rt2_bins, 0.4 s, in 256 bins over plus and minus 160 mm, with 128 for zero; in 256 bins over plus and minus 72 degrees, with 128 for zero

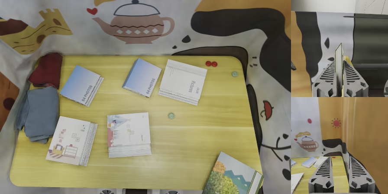R 269 -415 347, 95 -8 -29, -8 -100 0, 74. L 148 -356 38, 23 -97 -4, -2 3 -100, 26. Camera 278 -47 780, 33 2 -94, 2 -100 -2

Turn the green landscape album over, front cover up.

0 128 128 128 128 128 128 96 138 129 171 122 131 129 255
